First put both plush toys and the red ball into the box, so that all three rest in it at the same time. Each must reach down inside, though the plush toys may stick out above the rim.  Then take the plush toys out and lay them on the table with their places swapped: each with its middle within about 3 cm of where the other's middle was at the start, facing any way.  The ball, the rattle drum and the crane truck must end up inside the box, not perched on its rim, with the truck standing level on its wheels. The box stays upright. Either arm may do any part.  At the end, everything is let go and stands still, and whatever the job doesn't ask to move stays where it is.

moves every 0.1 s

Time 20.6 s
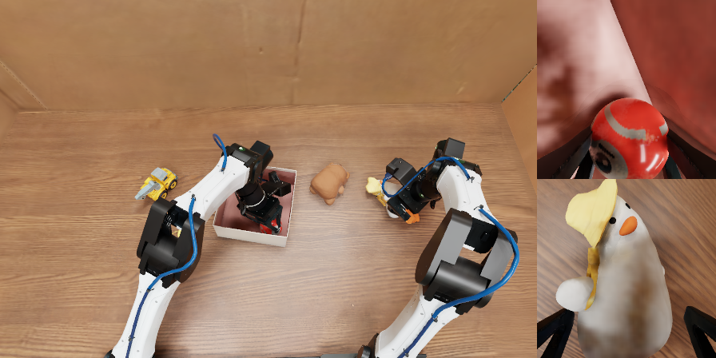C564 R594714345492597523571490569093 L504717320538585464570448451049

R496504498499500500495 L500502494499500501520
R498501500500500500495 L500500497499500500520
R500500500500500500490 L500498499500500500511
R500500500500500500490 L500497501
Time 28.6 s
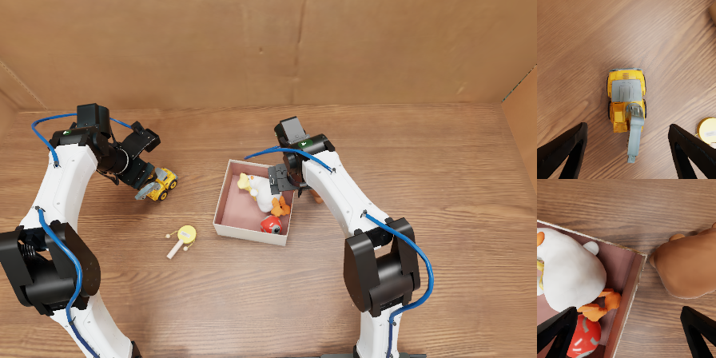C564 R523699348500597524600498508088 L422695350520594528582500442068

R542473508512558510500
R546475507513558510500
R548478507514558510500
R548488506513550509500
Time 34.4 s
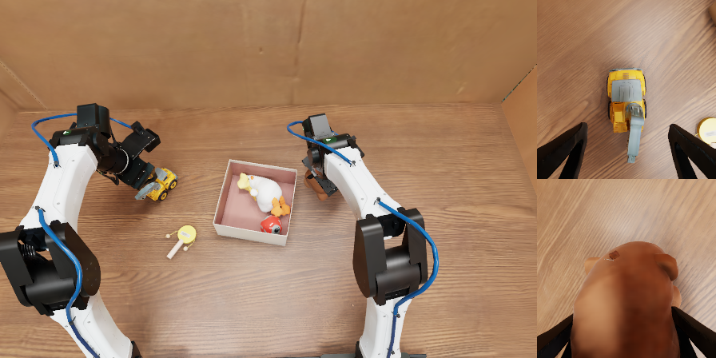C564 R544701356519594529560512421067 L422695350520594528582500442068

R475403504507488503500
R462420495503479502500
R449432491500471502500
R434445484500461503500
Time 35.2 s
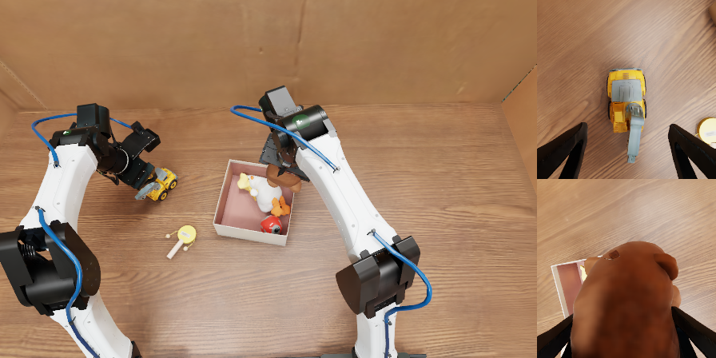C564 R512672347498595530596511474067 L422695350520594528582500442068

R420499471505446505500
R431514471505455505500
R443522472505463505500
R460525477504476504500
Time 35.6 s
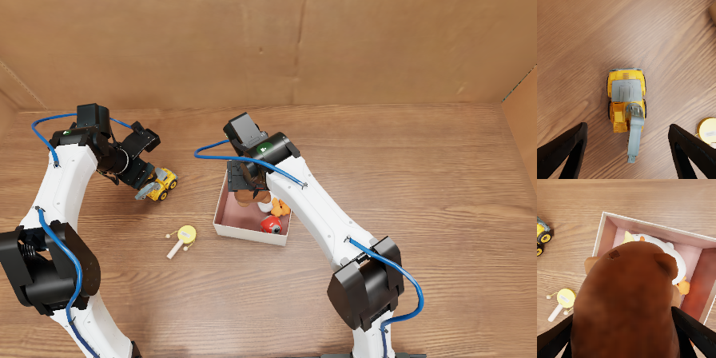C564 R492684341483594529598513515067 L422695350520594528582500442068

R471524481502484503500
R481507487502490503500
R487492491502493504500
R488485495503495505500
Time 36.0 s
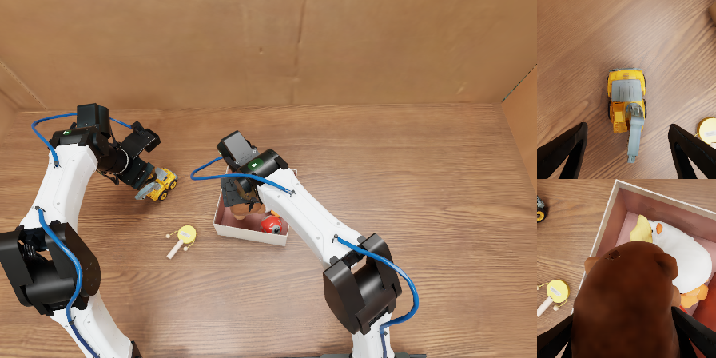C564 R489691338482595527597512523067 L422695350520594528582500442068

R488484496503496505500
R489483496503496505500
R489482496503496505500
R490484496503496504500
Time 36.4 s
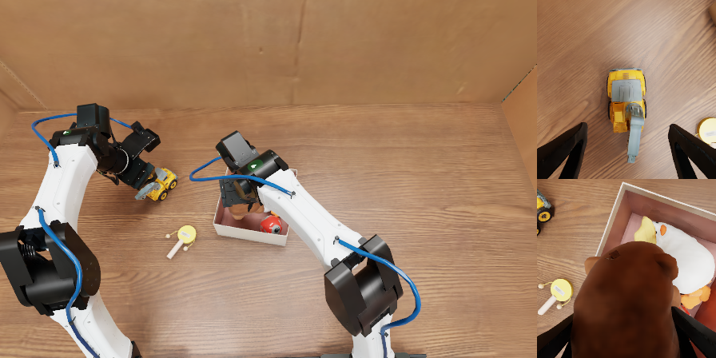C564 R487690337480594528596513525067 L422695350520594528582500442068

R493488497502497503500
R496494499
R499498500
R499500501
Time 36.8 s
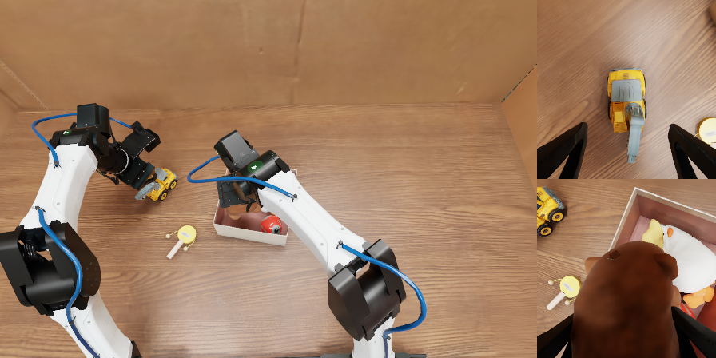C564 R486688336477593528595515527067 L422695350520594528582500442068

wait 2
R497510500500502502500
R495520498500503504500
R498536494497502502500
R502544491496502500500
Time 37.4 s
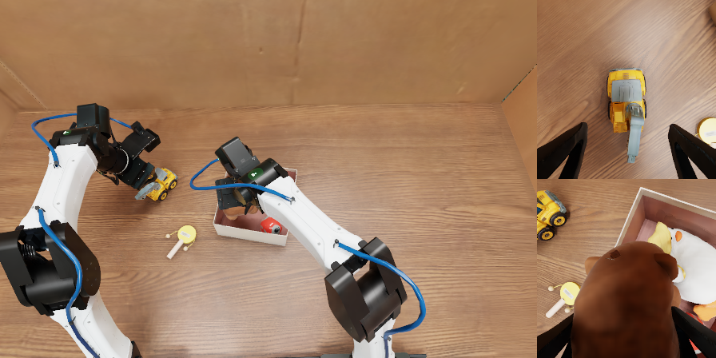C564 R484693337473591531594518527067 L422695350520594528582500442068

R502545494496502499500
R503547493496502498500
R503546494495502498500
R504550492494502497500
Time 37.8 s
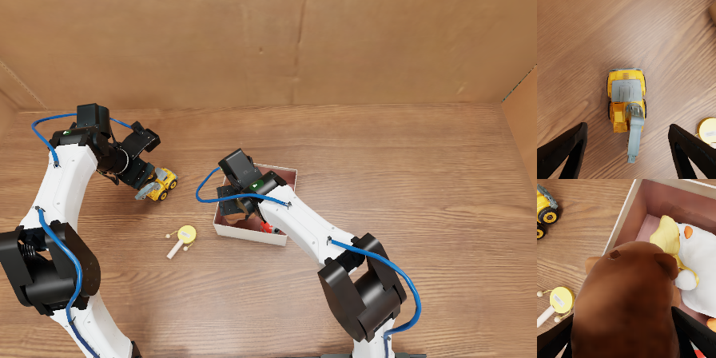C564 R483701338471590533594520528067 L422695350520594528582500442068

R504549492494502496500
R504547491493502496500
R505538491493502496500
R504531492494502496500
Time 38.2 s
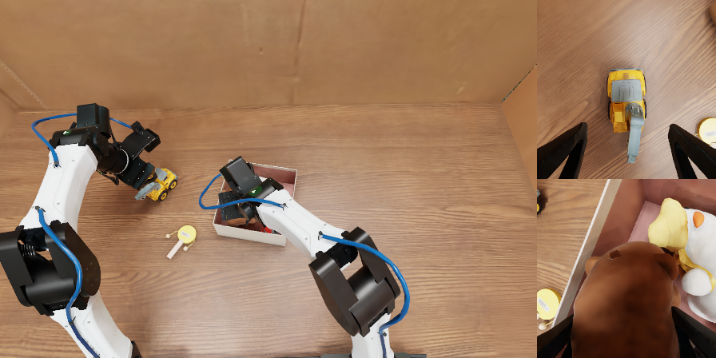C564 R483708337472590532594520527067 L422695350520594528582500442068

R504524493495502497500
R504523493495502497500
R505523493495502497500
R504523494495502497500
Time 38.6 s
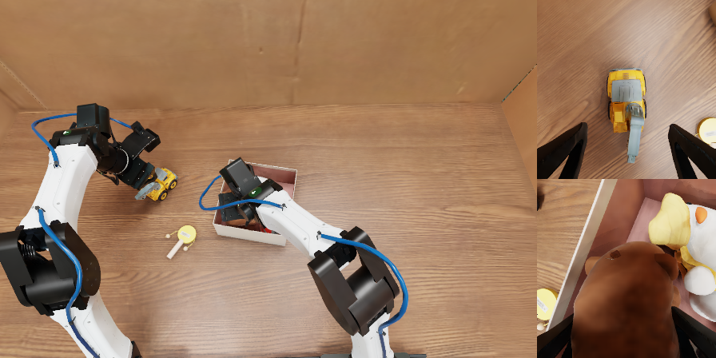C564 R483710336473591531594520526067 L422695350520594528582500442068

R504520494496501497517
R503512496497501498517
R501504499499500499510
hold
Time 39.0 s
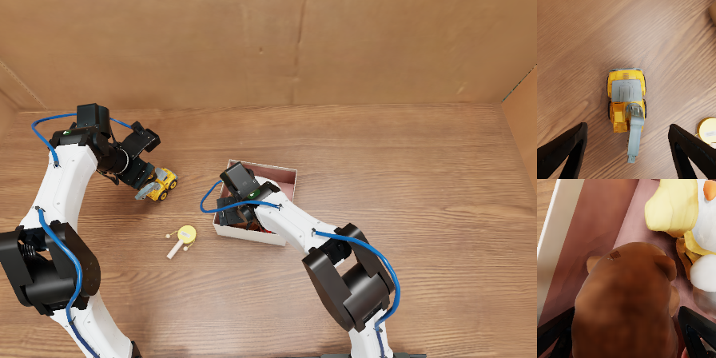C564 R484714335474592528595519525083 L422695350520594528582500442068

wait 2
R499484505502500502500
R499468510505501503500
R503455508505501504500
R507441508506501504500
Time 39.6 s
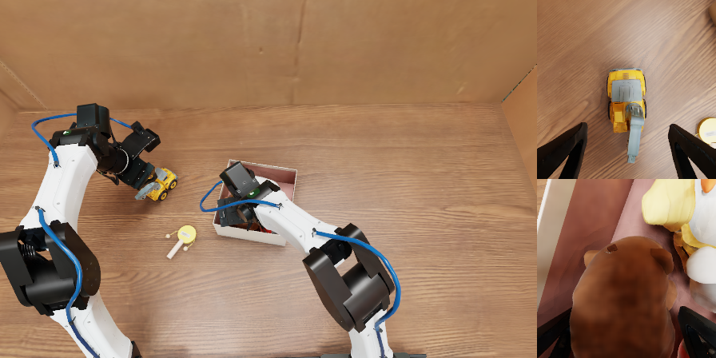C564 R485714334476593526595517525083 L422695350520594528582500442068

R510436497504500503500
R510436489504499502500
R508451493505500503500
R504466499505500504500
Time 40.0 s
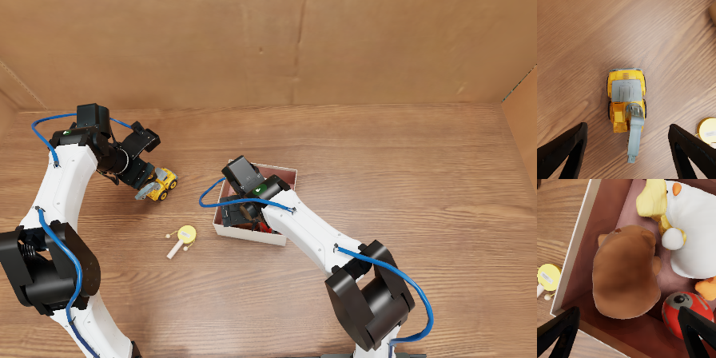C564 R488701329477594525595517525083 L422695350520594528582500442068

R504478502504500503500
R504483502503500502500
R503483502503500502500
R503483502503500502500
R504484502503500502500
R504484502503500502500
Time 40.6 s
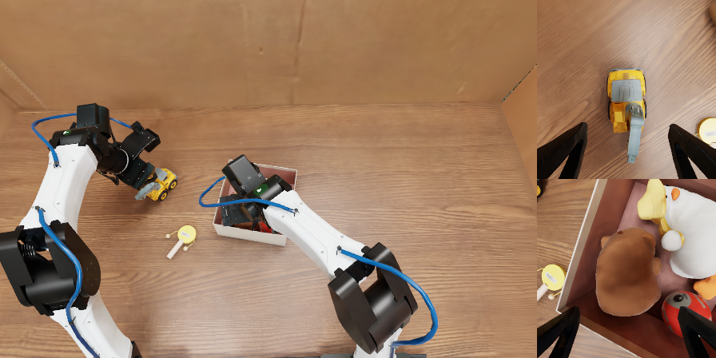C564 R488699329476593526595517525083 L422695350520594528582500442068

R502485501503500502500
R502490501
R502496501
hold
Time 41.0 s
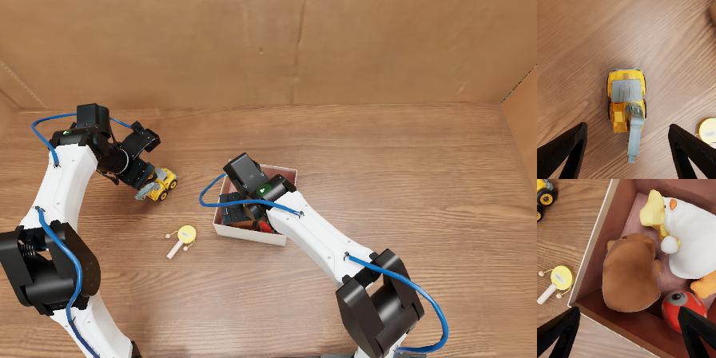C564 R488695330474592529595518525083 L422695350520594528582500442068

hold
hold
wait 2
R497517504497498501500
R494534508494497503500
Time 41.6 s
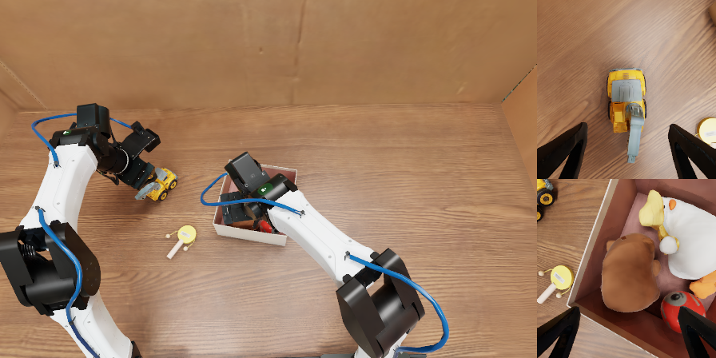C564 R488696331473592528595520526083 L422695350520594528582500442068

R491547511494497503500
R489558508493497501500
R489553502494497499500
R490546501495498499500
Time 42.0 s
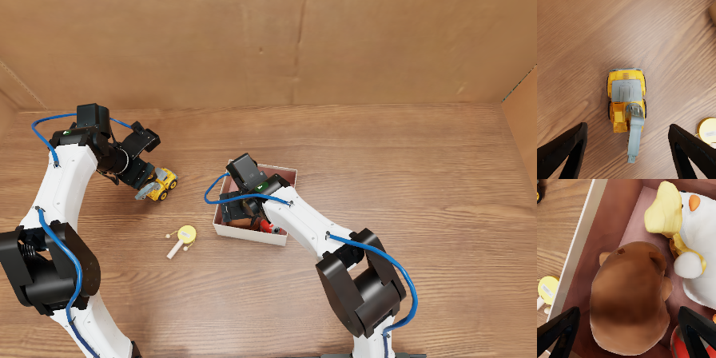C564 R485708335470592525593523527083 L422695350520594528582500442068

R494532499497499499500
R497524497497499498500
R498518496497499498500
R498516497497499498500
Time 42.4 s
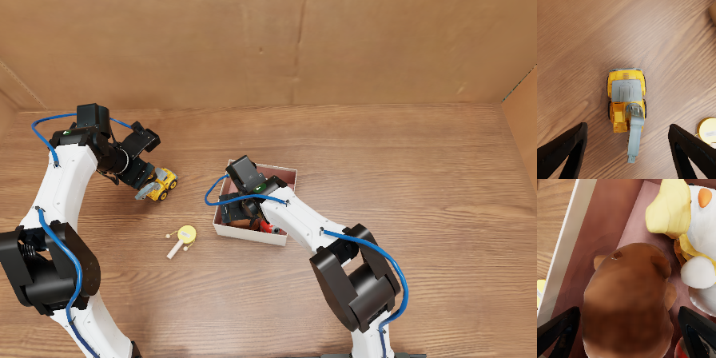C564 R485711335470592524593524527083 L422695350520594528582500442068

R499516497497500498500
R499516498
R499513499498500499495
R498507500499500500495
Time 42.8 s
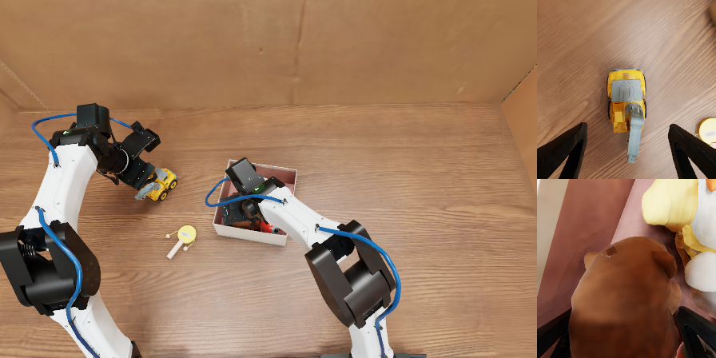C564 R485715334471593522594523526080 L422695350520594528582500442068

R498502500500500500490
R498500500500500500490
R498500500501500500490
R498500500501500500490
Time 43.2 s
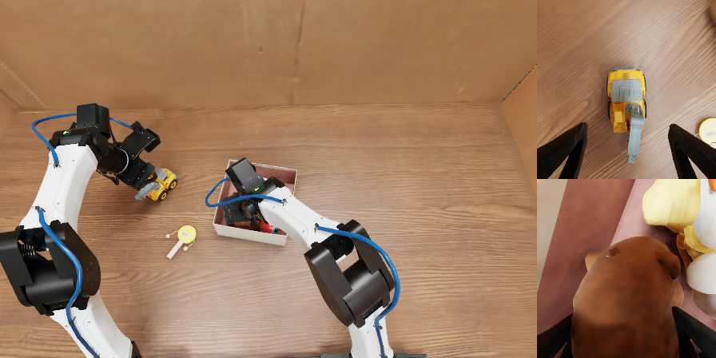C564 R485715335471593522594523527068 L422695350520594528582500442068

R499500500500500500490
R500501499500500500490
R499500499500500500495
R500500499500500500495
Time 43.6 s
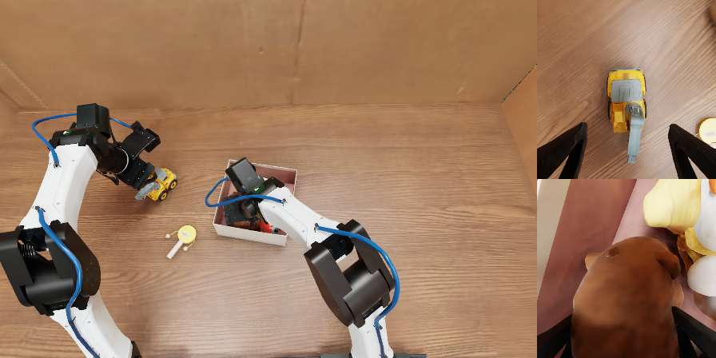C564 R485715335471593522594523527068 L422695350520594528582500442068

R498485504502500501495
R497469509504500503505
R499460512505500503500
R500452514505501504500
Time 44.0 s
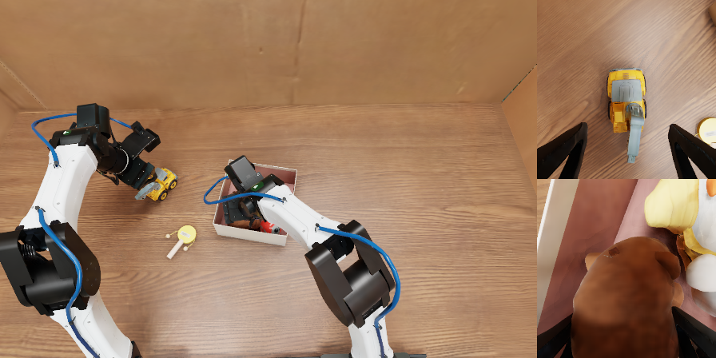C564 R485713335472594521594522526068 L422695350520594528582500442068

R502441513506501504500
R502430512506500504500
R501420512508500505500
R502416512509500506500
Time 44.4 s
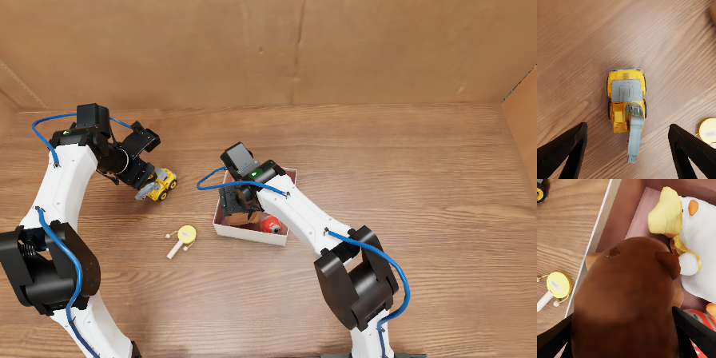C564 R485700335473594519594521526068 L422695350520594528582500442068

R526434509507502505500
R548453507505503503500
R570467508503504502500
R579478506501503501500
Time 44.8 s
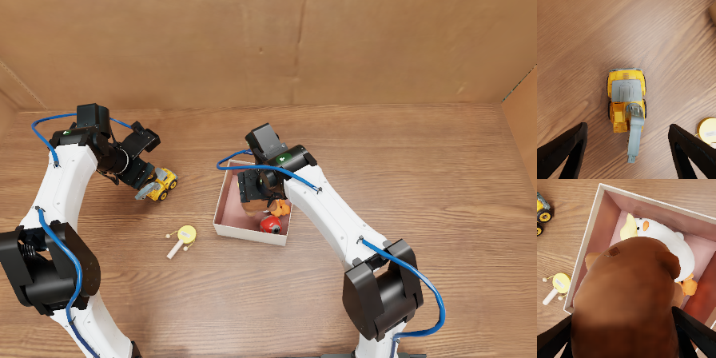C564 R500688338473593523595522521068 L422695350520594528582500442068

R580485505501502501500
R578487504501501501500
R577488502502500502500
R577488502503500502500
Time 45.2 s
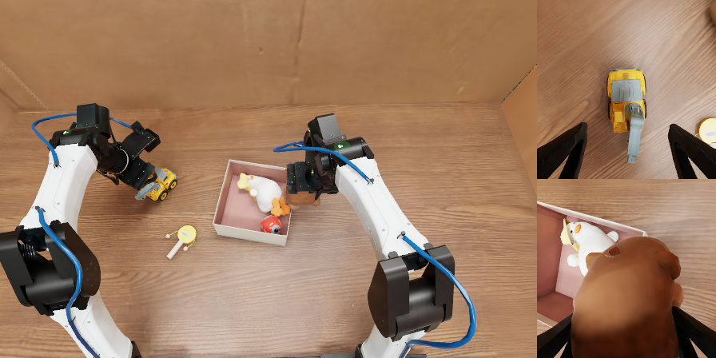C564 R524689342475594522596522514068 L422695350520594528582500442068

R577490502504500502500
R577491502504499502500
R576492501504499502500
R575494503504499502500
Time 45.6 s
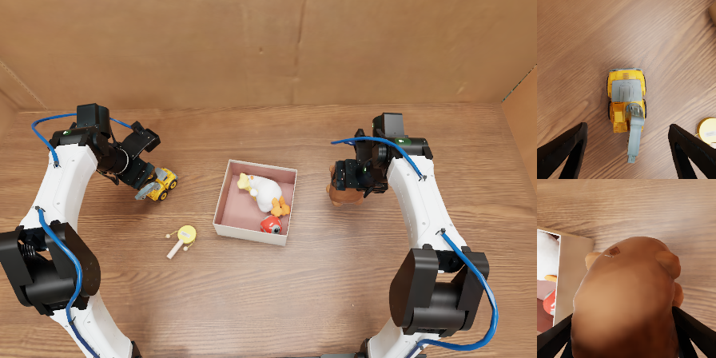C564 R555690344476594524597523507068 L422695350520594528582500442068

R574500507504499501500
R574507510504499501500
R565519508503498501500
R556527507504498502500
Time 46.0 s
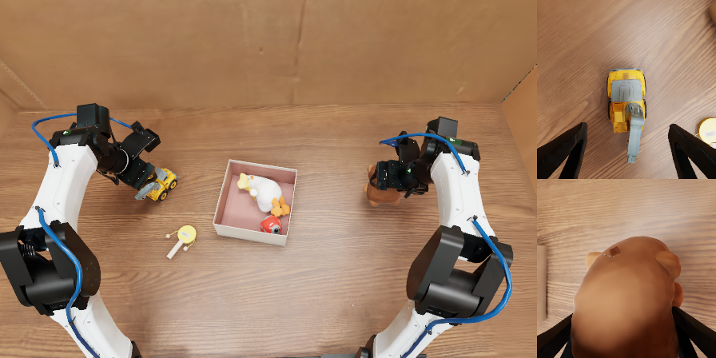C564 R579696346477594525597523503068 L422695350520594528582500442068

R539531507504497501500
R528531507504497501500
R514518503503497502500
R505508498502497503500
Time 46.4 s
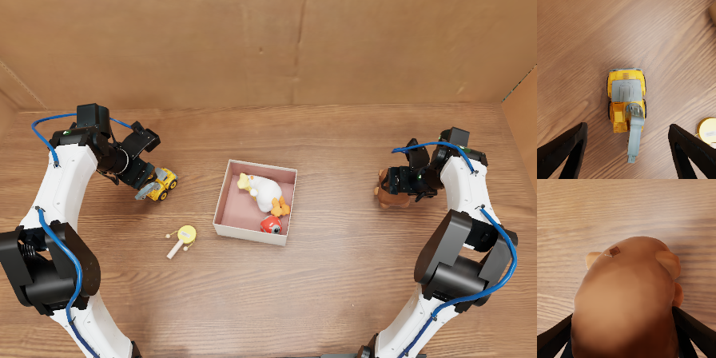C564 R587706349477594526597523506068 L422695350520594528582500442068

R502501497502498502500
R502498498
R502498497
R502498497
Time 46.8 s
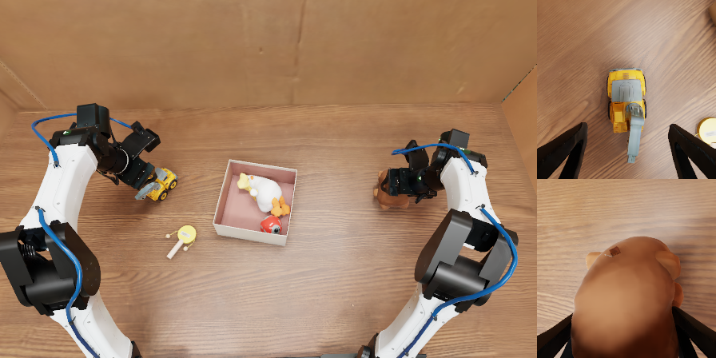C564 R587707349475593526597524507068 L422695350520594528582500442068

R502497498
R502496499
R500496500
R500496501
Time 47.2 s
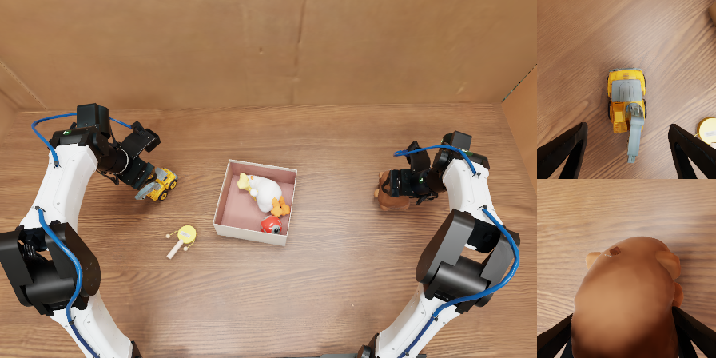C564 R588707348474593527597525507068 L422695350520594528582500442068

R500496501
R501495501
R501495501
R501495501
R501495501
R501496501
R501496501
R500496501
R500498501
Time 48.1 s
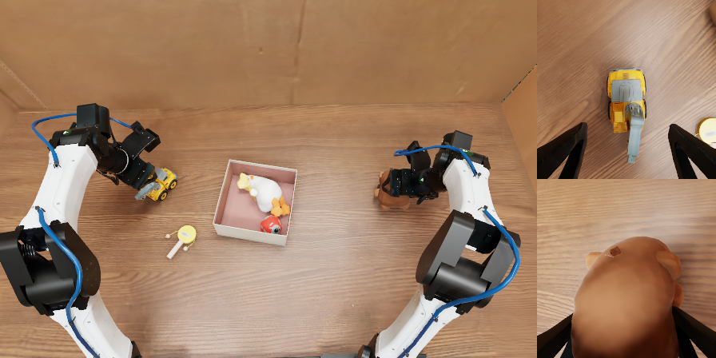C564 R588706348474593527597525507068 L422695350520594528582500442068

R500499500
R500500500
hold
R501511499500507500500
R502521498501514500500
R500527494499514501500
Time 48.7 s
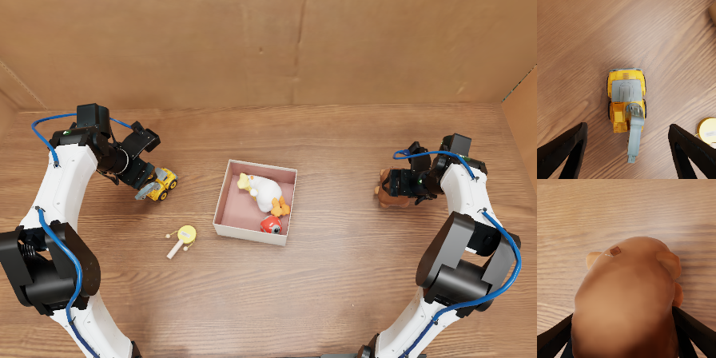C564 R589709350477591533597523503068 L422695350520594528582500442068

R498528491496511502500
R499519493496506501500
R499512495497504500500
R500509497497503500500
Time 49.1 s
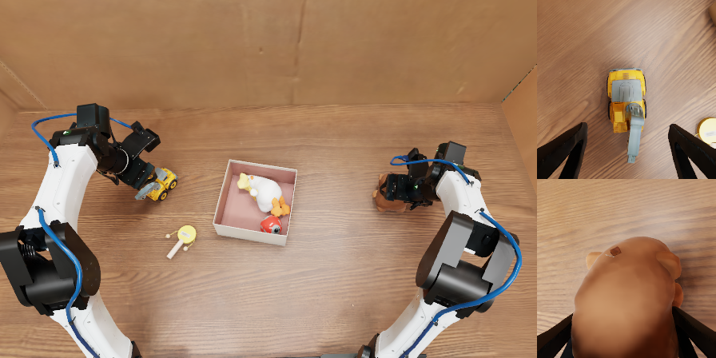C564 R589713349478591534597524497068 L422695350520594528582500442068

R499508496497502500500
R499508497497502500500
R499508497
R500507496498501500526
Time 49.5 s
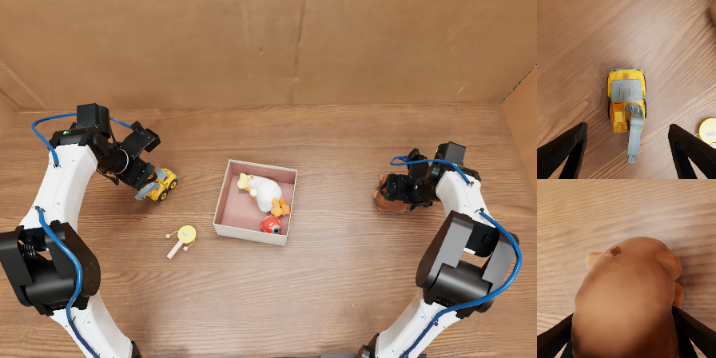C564 R589713348479592534597524496068 L422695350520594528582500442068

R500507497498501500526
R500505498499500500514
R500504499
R500503499
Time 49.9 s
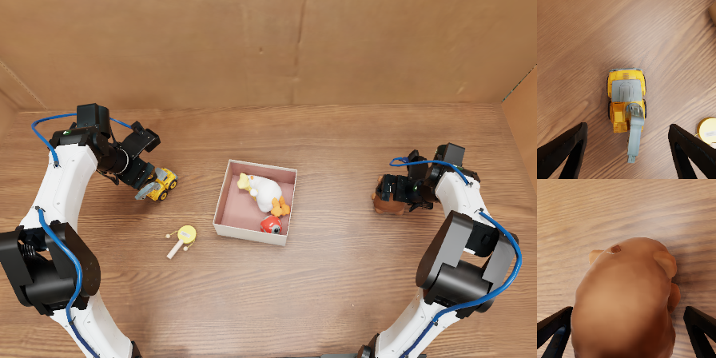C564 R589714348479592533597524495092 L422695350520594528582500442068

R499503499
R504482501501500500500
R510461502503500500500
R510444504505499499500
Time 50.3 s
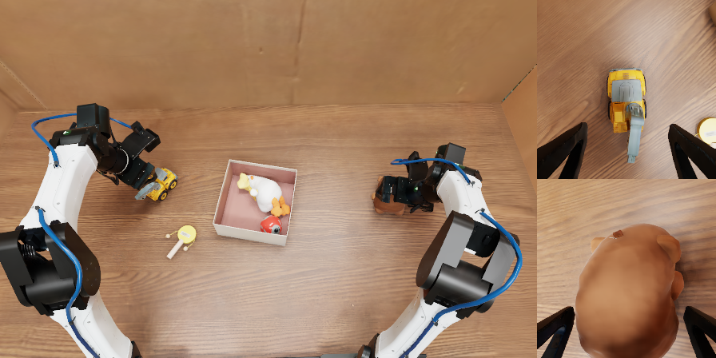C564 R589712345478593529596525493092 L422695350520594528582500442068

R512430509508499497500
R483442506508491494500
R456461504506483491500
R433477500503476489500
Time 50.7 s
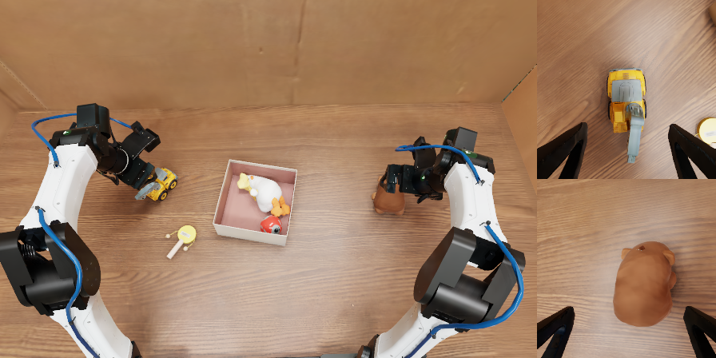C564 R583697347480593532598520502092 L422695350520594528582500442068

R421488498501473488500
R423491497501473487500
R427489498502474486500
R427486499503474486500
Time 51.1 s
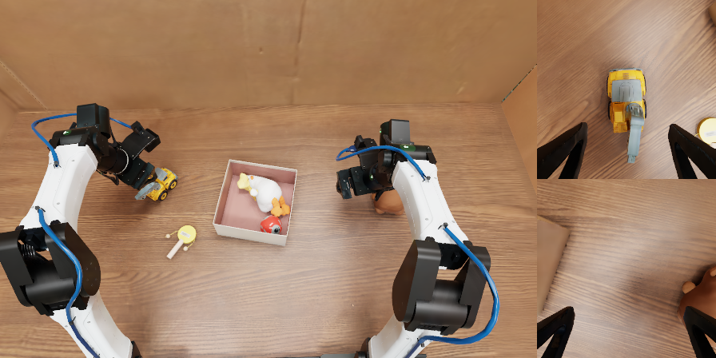C564 R555696346482595526594509532092 L422695350520594528582500442068

R427484499503474486500
R427482500503473486500
R428478505505473487500
R427486508504474488496
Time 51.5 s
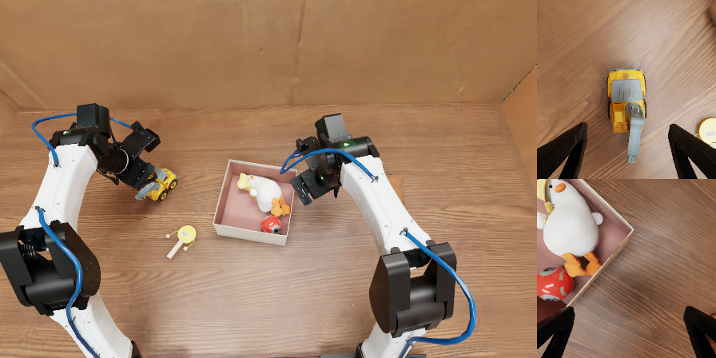C564 R528690344486596524581497559092 L422695350520594528582500442068

R426499506501475488500
R439513505500481490500
R451519505501487493500
R475513505501493495500
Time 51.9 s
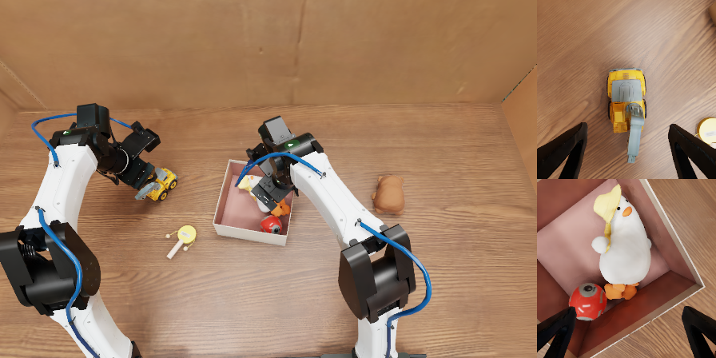C564 R508694343489597520567492574089 L422695350520594528582500442068

R488504507502497497500
R495497508503499499500
R496496508
R495496507
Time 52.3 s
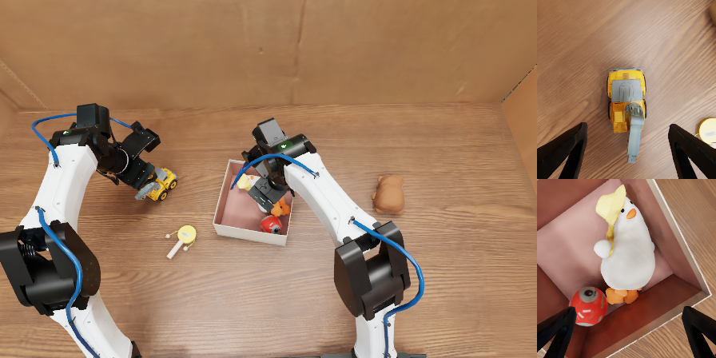C564 R507696343491597520565490575089 L422695350520594528582500442068

R495497506
R496498505
R497501502
R498502501
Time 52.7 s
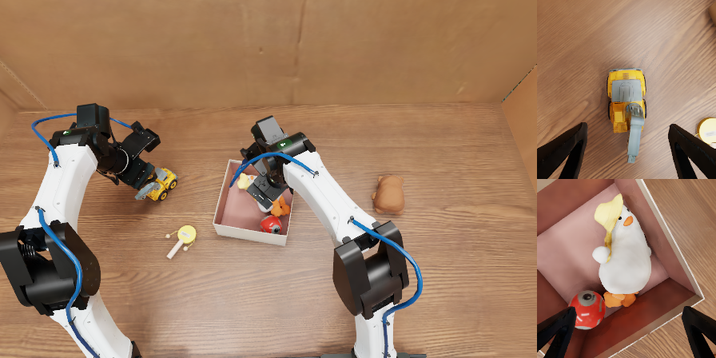C564 R506695344491597522565489575089 L422695350520594528582500442068

hold
hold
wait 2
R496516503 L504515507500498501500
R493533507500499501500 L507530513499496501500
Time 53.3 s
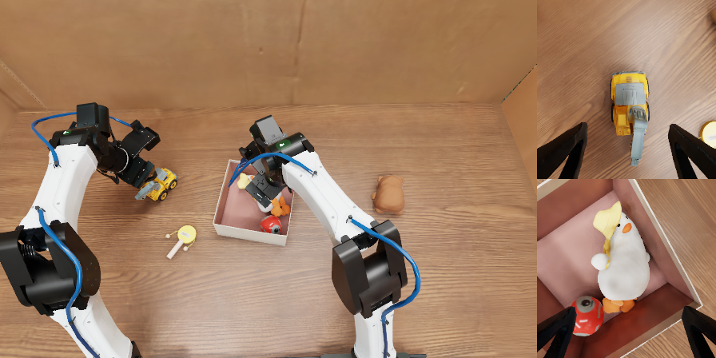C564 R504696347489596525565488575089 L422695353520593532582502443068

R494547504 L510545512497495501500
R499556497494499498500 L513556506493496500500
R501550494494499498500 L513551502493498501500
R502541493495500498500 L511541501495499501500
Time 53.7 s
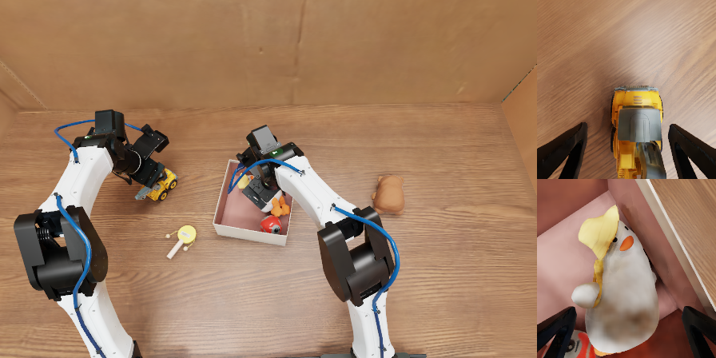C564 R502710351489596525565488575089 L424708357519593531584501446068

R503526491495500499500 L508526498496499501500
R503517490496500499500 L506517496496500501500
R504511491496500499500 L505513495497500501500
R504510491496500499500 L505512495497500501500
